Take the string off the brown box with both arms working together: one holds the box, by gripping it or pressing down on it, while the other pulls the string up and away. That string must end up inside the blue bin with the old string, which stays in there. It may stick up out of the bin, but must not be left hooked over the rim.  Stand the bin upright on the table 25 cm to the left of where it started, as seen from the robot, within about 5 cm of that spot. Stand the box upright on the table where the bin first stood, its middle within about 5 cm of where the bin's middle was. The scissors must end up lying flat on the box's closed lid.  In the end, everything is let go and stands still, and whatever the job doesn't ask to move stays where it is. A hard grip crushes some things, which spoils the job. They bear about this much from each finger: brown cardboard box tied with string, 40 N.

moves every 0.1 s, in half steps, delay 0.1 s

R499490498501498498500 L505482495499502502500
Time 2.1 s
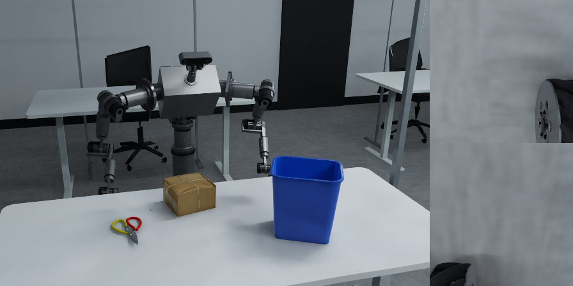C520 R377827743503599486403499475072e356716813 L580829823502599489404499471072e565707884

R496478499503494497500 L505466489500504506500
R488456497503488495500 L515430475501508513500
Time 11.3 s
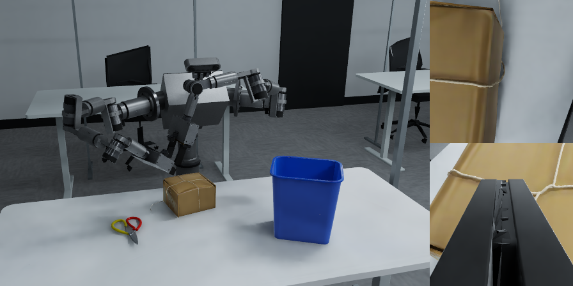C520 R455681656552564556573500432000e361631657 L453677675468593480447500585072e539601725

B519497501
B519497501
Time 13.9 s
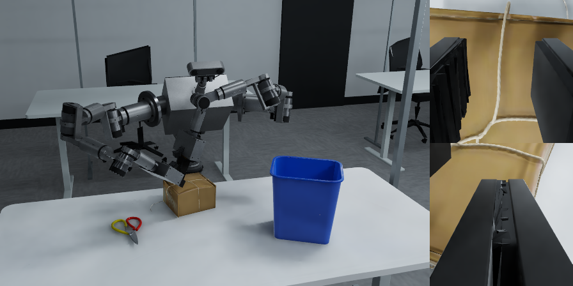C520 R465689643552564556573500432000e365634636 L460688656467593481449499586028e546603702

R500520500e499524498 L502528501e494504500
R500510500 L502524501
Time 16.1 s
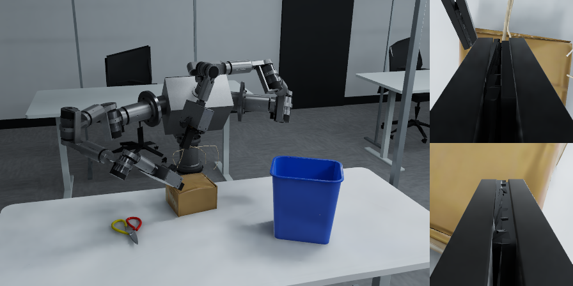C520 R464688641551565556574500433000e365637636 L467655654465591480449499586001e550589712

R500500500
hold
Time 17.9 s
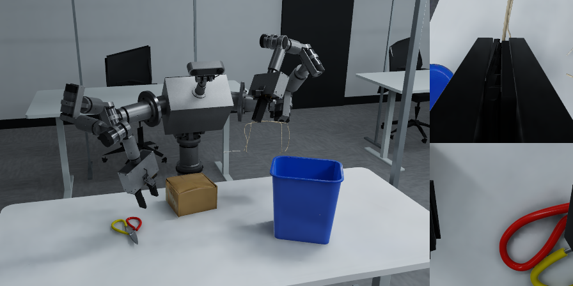C520 R434692611515598516438522425060e366616640 L538620625466581451444525579001e595577722

R457534455486562527506 L632502452488496499500
R461530460486554521505 L616502456490496499500
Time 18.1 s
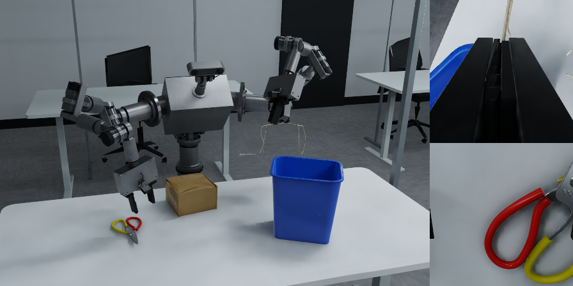C520 R429695606508599508419511442066e366614641 L552620620468578447444529578001e602579723

R467526468487546517500e501504498 L600502462491496502500
R477518479492532512500e501506496 L570502474
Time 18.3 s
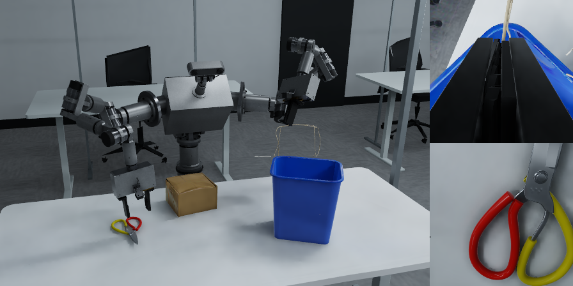C520 R425698602502600502410502457070e367614641 L562620616468576444443532576001e607581723

R487512486495520505500 L544502483498498499500
R494506492498508501500 L519502493
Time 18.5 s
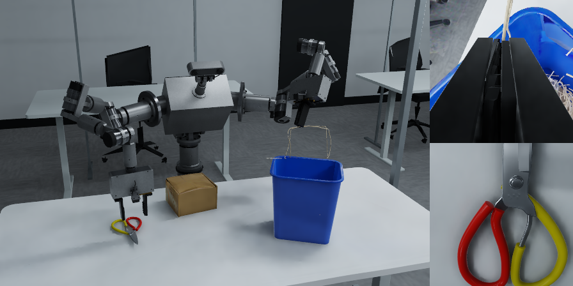C520 R425699601501600500407501464070e367614640 L568620614469576443442533575001e610582723

L504502499
hold
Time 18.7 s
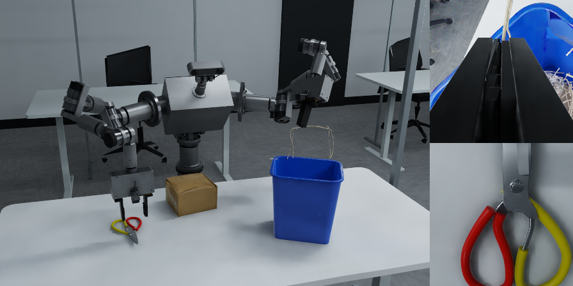C520 R425699600500600500407500464070e367614640 L568620614469576443442533575001e610582723

hold
hold
R496516501500500500484 L498518491
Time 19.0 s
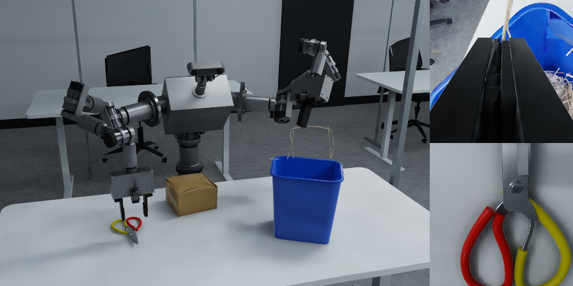C520 R425699600500600500407500464070e367614640 L568620614469576443442533575001e610582723

R491532502500498500484 L498534485502498501500
R484558504499498502494 L500568485510498501500
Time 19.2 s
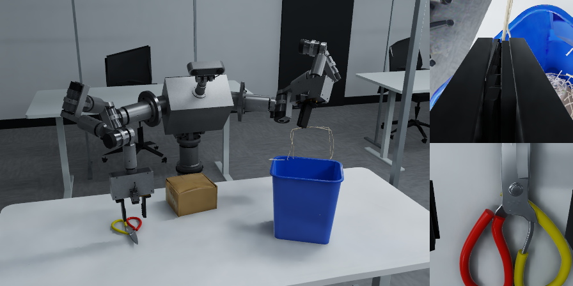C520 R424702600501600499407500464055e366615640 L568623612469576442442533574001e610583721

R482578503499496502500 L499594487515500500500
R487568503 L499608487516500500500
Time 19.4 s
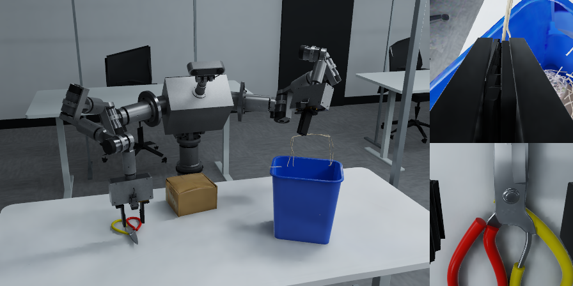C520 R423710600500600499407500462054e366618639 L568632610469579446441529576001e610585718

R495552503 L501610488518500501500
R499538502 L501612490516500500500
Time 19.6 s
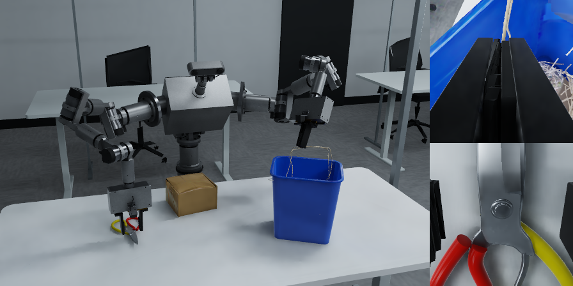C520 R422715600500600499407499462054e365620639 L568644609469582452442524578001e610589714

R498528501 L499610489515500500500
R498514501502500501460 L503608490515500498500
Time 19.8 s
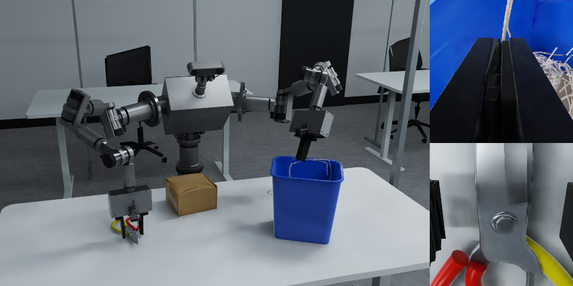C520 R422718600500600499408500462054e366621638 L568655608469584456442520579001e609593710

R499506502502502501460 L500608492513500499500
R500504500500500500470 L499592496508500500500e508542471
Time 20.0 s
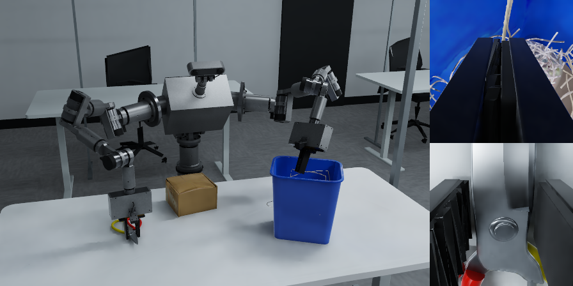C520 R422719601500600499408499462025e366621638 L568665607469586459441516579001e609597706

R500502500500500500476 L501576498506500500500
R500502500500500500476 L500554500
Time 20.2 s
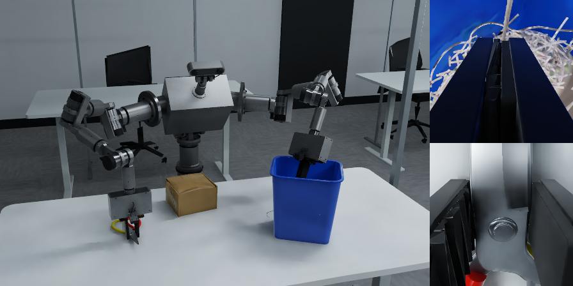C520 R422719601500600499408500462025e366621638 L568674607469587462442515580001e610600704

R500502500500500500476 L502538501
L502520501500500500524
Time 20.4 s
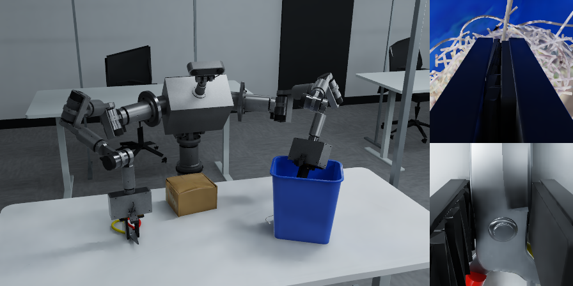C520 R422719601500600499408500462025e366622638 L568677606469587461441514579001e610602703

L500510500500500500524
L500502500500500500508
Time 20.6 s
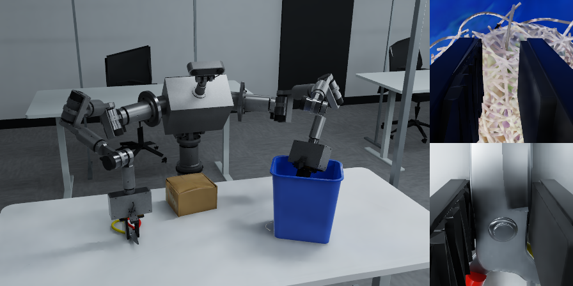C520 R422719601500600499408500462025e366622638 L568678606469587461441514579025e610602703

hold
hold
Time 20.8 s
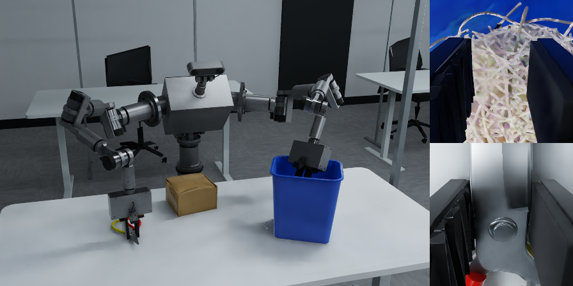C520 R422719601500600499408500462025e366622638 L568678606469587461441514579025e610602703

hold
hold
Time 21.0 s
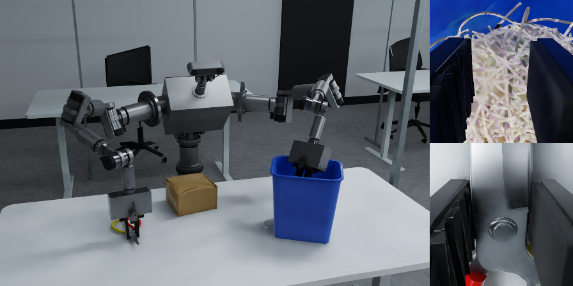C520 R422719601500600499408500462025e366622638 L568678606469587461441514579025e610602703

R503486503 L501488502
R505470505 L503472505501502498500
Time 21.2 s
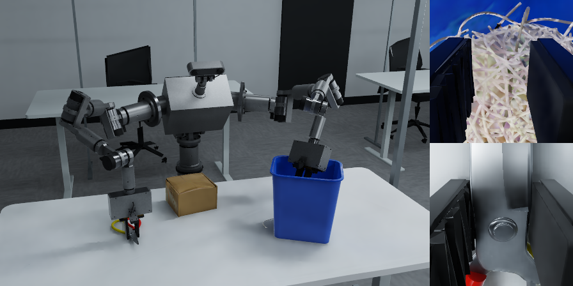C520 R421718601500600500408499462025e366621638 L568678607469587462441514580025e610602703

R512438510 L504448509499504496500
R515414513 L504430509499506496500
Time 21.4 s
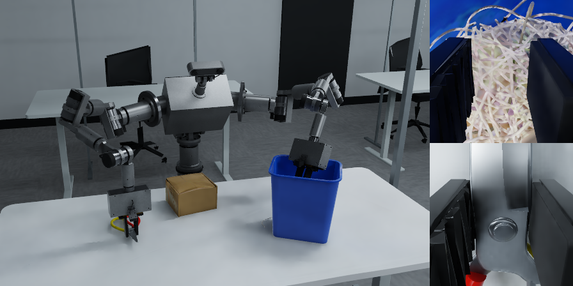C520 R421713602498600500407498463025e365619639 L569674608470588463443514581025e610600704

R524388517 L506416514498510493500
R528372520 L509412521499512489500
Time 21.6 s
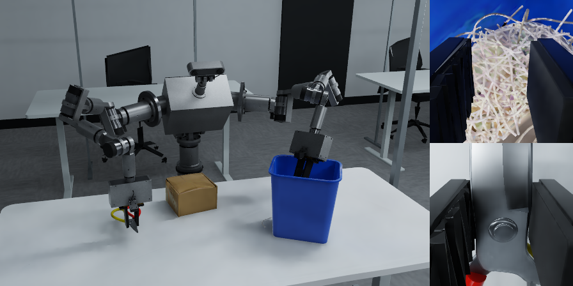C520 R423702604498600500407499462025e366615641 L570666610471589464446516583025e609598706

R551384539499498498490 L513416529499520483506
R569402559 L514422533497526481506
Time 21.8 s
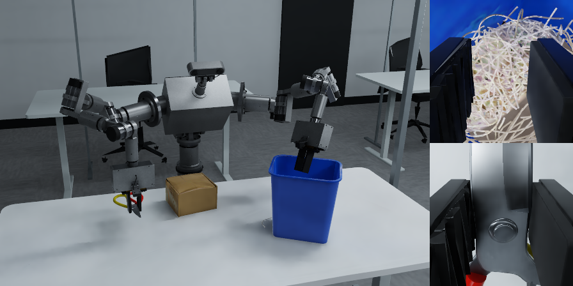C520 R427690608499600500407499463024e368609643 L571657613474591466454519587028e607594707

R584442578498496499490 L516448538498532479509
R598476590 L518472540499536475507
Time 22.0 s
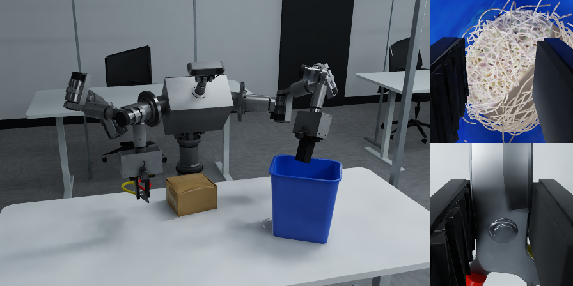C520 R436682616500600499407499462024e372605644 L573650617477592468466523591035e606592709

R600494594500494500490e568488500 L517488542499536473509
R598500594500494500490e577492501 L517494542501536473507
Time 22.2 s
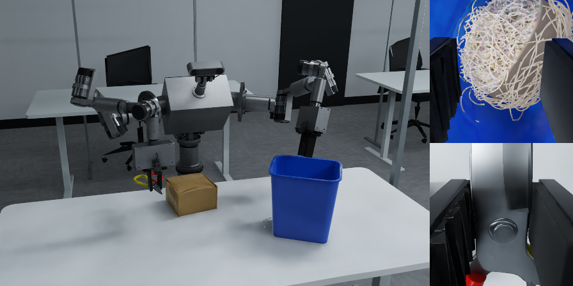C520 R447681626500600500408500461024e379603644 L574649621483594471482526595042e606590710

R598502594 L518496540503536476508
R600502596500496500490 L517498536503534480506e498484516
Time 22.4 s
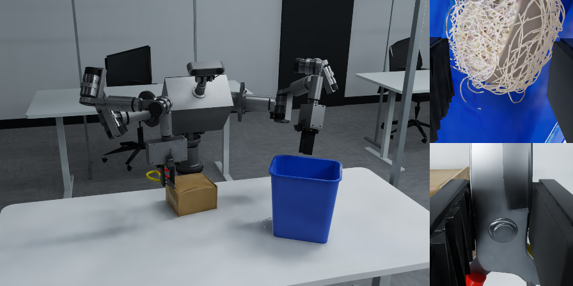C520 R457682635500600499408500461024e388602645 L576649626488596474498526597048e606589712

R588502585 L514500531502528484506e496484515
R575502573499496502490 L513498527502522484505
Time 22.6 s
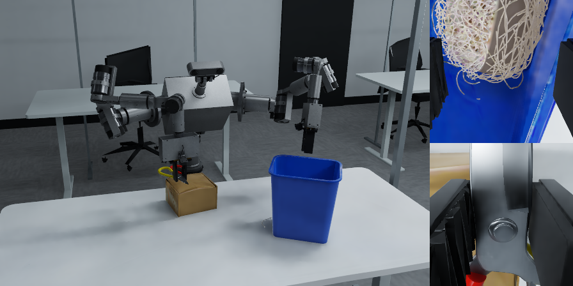C520 R467682645500600499409500459024e397601647 L579649629491597476510525596053e606587714

R551502549 L509498519503516488500
R533502532 L507498512502510494500
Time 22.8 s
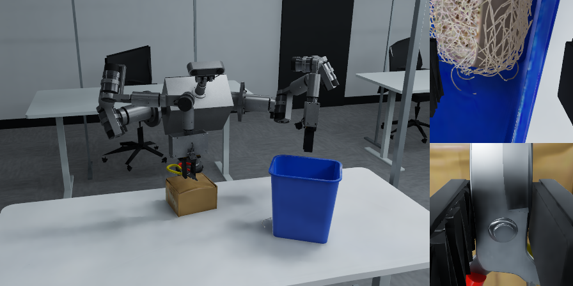C520 R474682651500600499410499457024e403600648 L580649632494597478517523596054e606587715

R517500513 L502500507
R505500504
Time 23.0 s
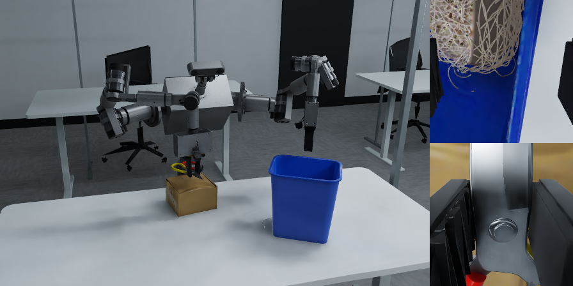C520 R475682652499600499409499458024e406600649 L580649633495597478520523595054e606586715

hold
hold
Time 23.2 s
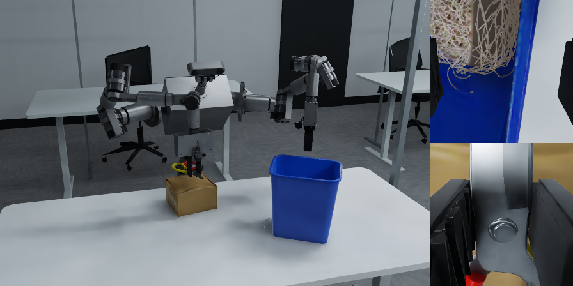C520 R475682652499600499409499458024e406600649 L579649633495597478520523595054e606586715

hold
R500512500 L505518497500506500492
R500526500 L508538494500512500492
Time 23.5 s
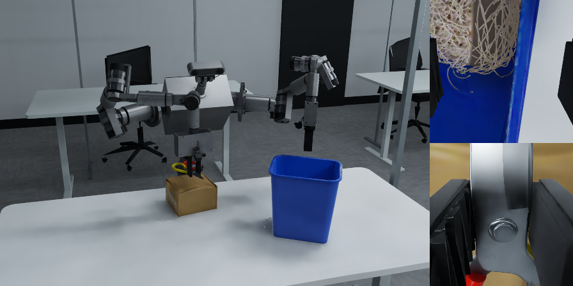C520 R476683652500600499409499458024e406600649 L580650632494597478522523595050e607587715

R498536499 L507562496502508501500
R498540499 L504578499
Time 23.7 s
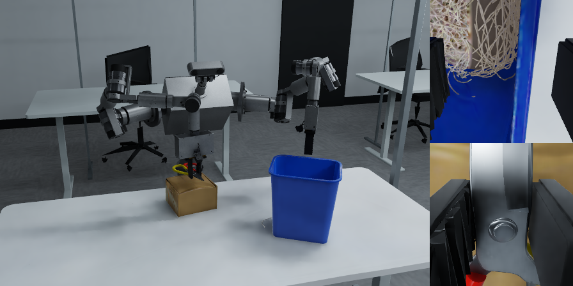C520 R476686653500600499410500457024e407602648 L580656632493597478525523594048e609589714

R498532501 L503564503
R499522502 L501544502
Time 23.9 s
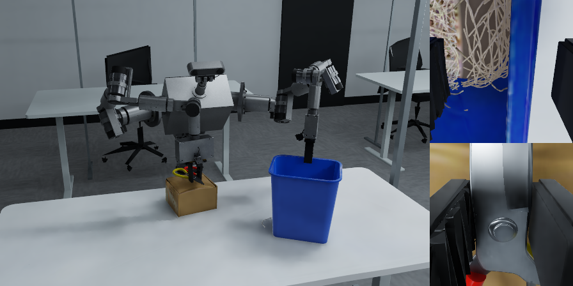C520 R476690653500600500410500457024e407603648 L581664632493597479526522594048e611590714

R500512500500498500520 L500522500500502500460
R500506500500498500520 L500508500500502500460
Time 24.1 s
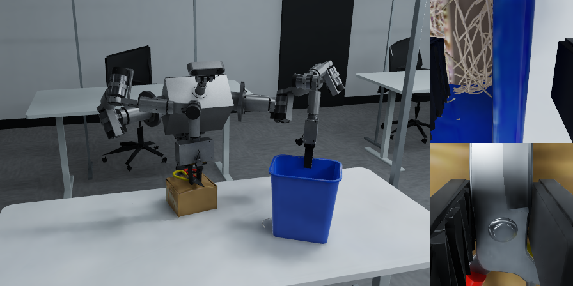C520 R476691653500600499410500457032e407603647 L581666632493597479526522594023e612591714

R500502500500500500512 L500502500500500500477
L500500500500498500490
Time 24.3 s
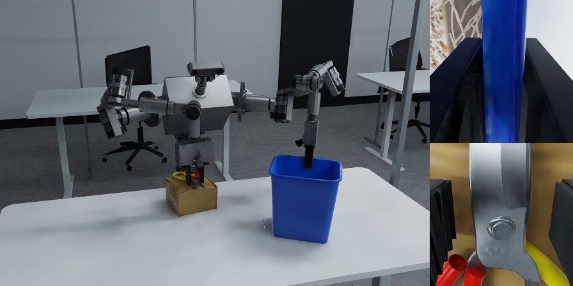C520 R476692653500600499410500457044e407604647 L581666632493597479526523594011e612591714

L502500501500498500490
L500500500500500500490
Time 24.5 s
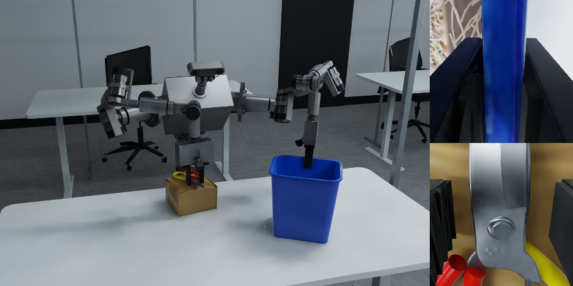C520 R476692653500600499410500457044e407604647 L581666632493597478526523594011e612591714

hold
R500484500500500500507 L500488500
R500468500500500500507 L502474501
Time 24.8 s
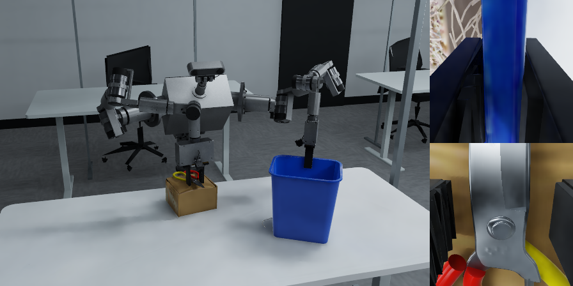C520 R476691653499600499410499457049e407603647 L581666632493598479526522594011e612591714

R500448500501500498517 L523460507500496500490
R500434500501500498515 L544452512500490500490
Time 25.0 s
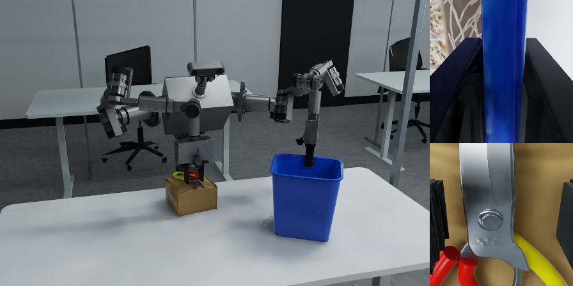C520 R475687653499600499409499458062e406601648 L583663633494598480525521595011e612590715

R502446499500500500509 L575470521498484499490
R502464499500500500506 L600490528498482499490
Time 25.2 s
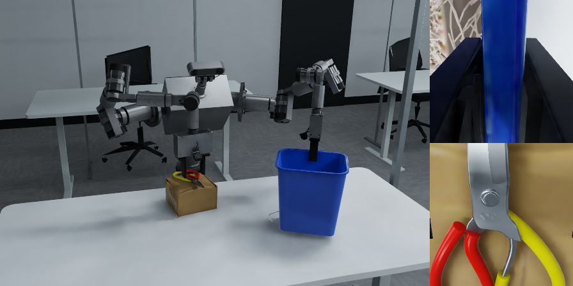C520 R475680652500600499409499458070e405600649 L589659635495598479521522595011e616590718

R502482501 L613498534500480500490
R502494501 L611498533500478500490
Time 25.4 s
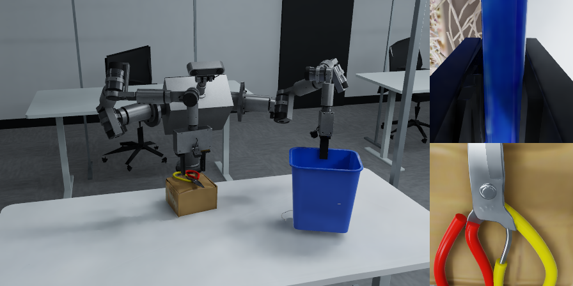C520 R475678652500600500409499458071e405599650 L601659638497598479514521597011e621590722

L609498533500478500490
L609498533500480500490e559526541
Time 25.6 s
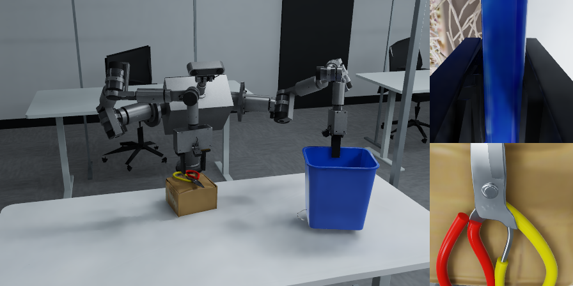C520 R475678652500600500409499458071e405599650 L613659642499598479506521598011e627592726

L609500533498480501490e557528541
L603502531498480501490
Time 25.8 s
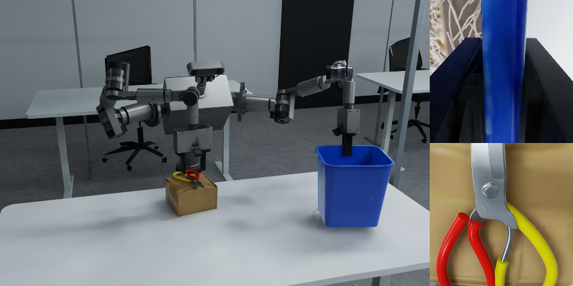C520 R475678652500600500409499458071e405599650 L625659645500598479498521598011e633594730

L578518524500484500490
L551536516500490500490
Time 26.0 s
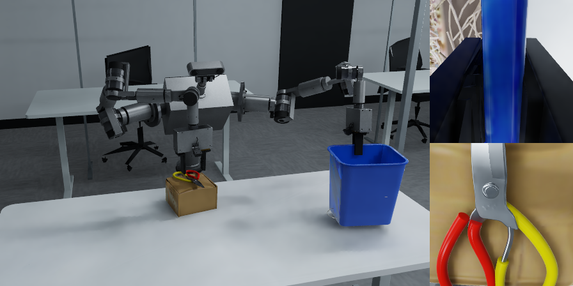C520 R475678652500600500409499458071e405599650 L635661648502598479491521597011e637596734

L524536509
L508528502
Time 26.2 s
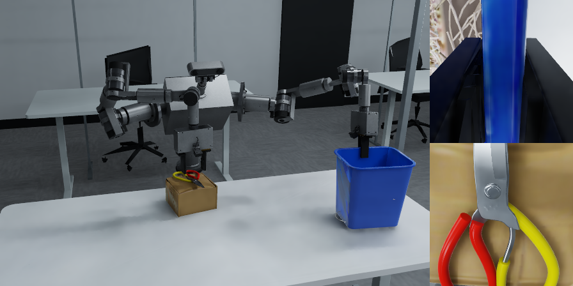C520 R475678652500600500409499458071e406599650 L638665649502598479489521597011e639598735

L500516500500500500528
L500506500500500500528
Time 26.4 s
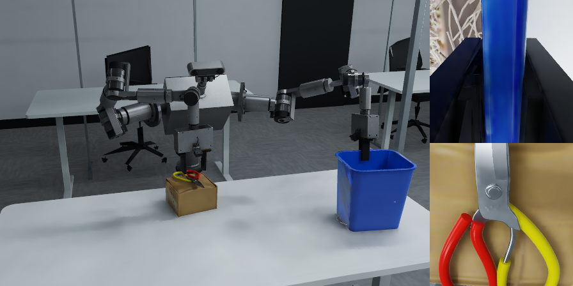C520 R475678652500600500409499458071e406599650 L638666649502598478490522597025e639599736

L500500500500500500513
hold
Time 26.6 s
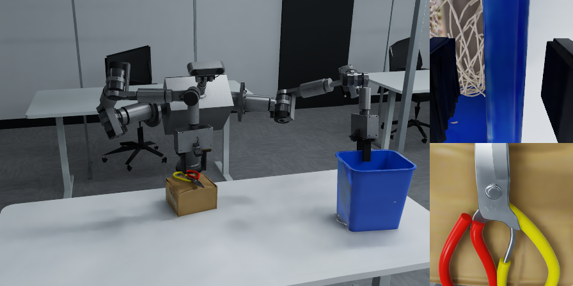C520 R475678652500600500409499458071e406599650 L638666649502598478490522597038e639599736

hold
hold
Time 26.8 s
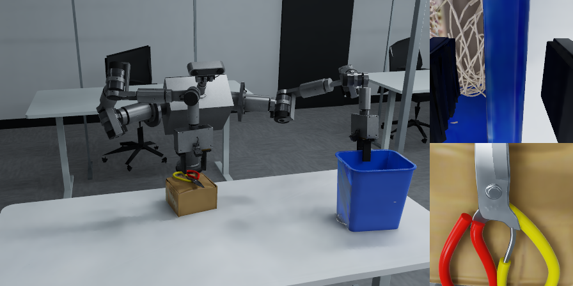C520 R475678652500600500409499458071e406599650 L638666649502598478490522597038e639599736

R494500498501494498500 L494482500498500499506
R487500496502490494500 L487466503498500499506
R473500494501480488500 L470432504499500502516
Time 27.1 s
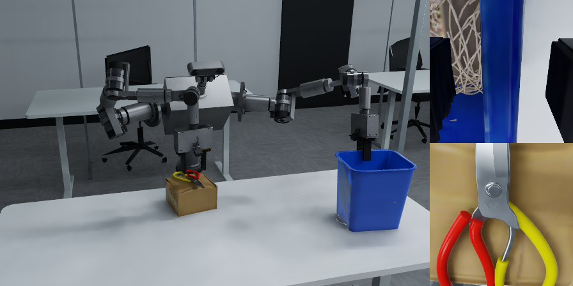C520 R474678653501600500411501454071e403599649 L637664650503598478490522597044e638597736

R463500492502470484500 L455404504499500502514
R453502489501464482500 L418426510496496505511
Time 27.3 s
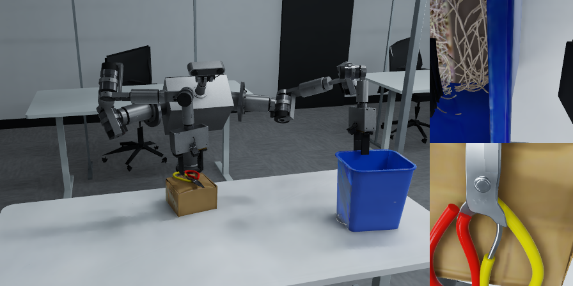C520 R471678652507600502417507444071e395600647 L632654650502598479490522597058e636594736

R448502485500458477500 L384458519496494507508
R444500484498458477500 L372484526497494510506
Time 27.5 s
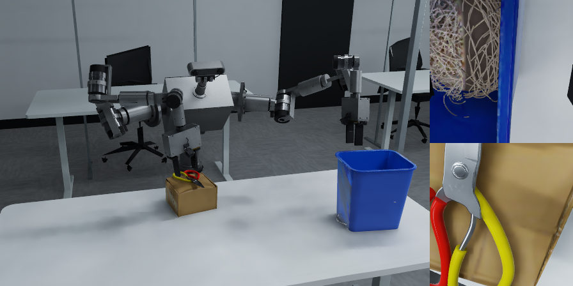C520 R466679650514599504429513431071e385602645 L621649652499597477485523596065e634591737

R444500486496460476500 L370500526497492512500
R446500487494460476500 L371518528497494510500
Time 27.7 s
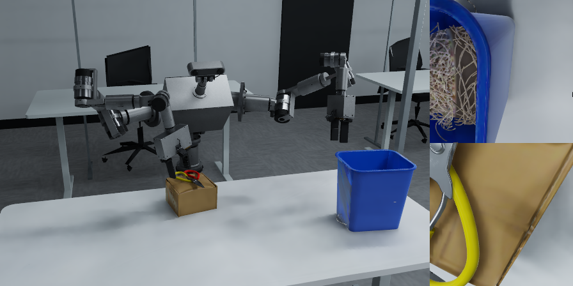C520 R460679649522597505442517420071e373607643 L606649655496597476481523595069e632589739

R446502487493460475500 L375526529497494510500e492494498
R446502487491460474500 L380542528499494510500e493498490
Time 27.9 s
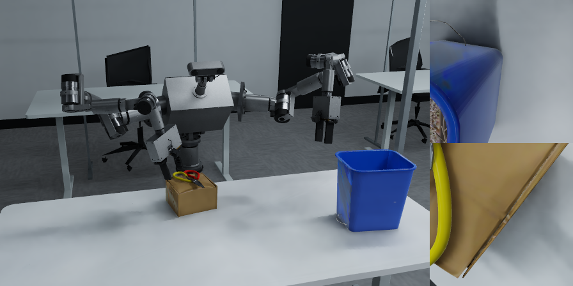C520 R454679648530595507457520412071e361612644 L593652658493596474477523594069e631588739

R447504487491460474500 L381554524499496510500
R453508489489462474500 L385560526500496508500
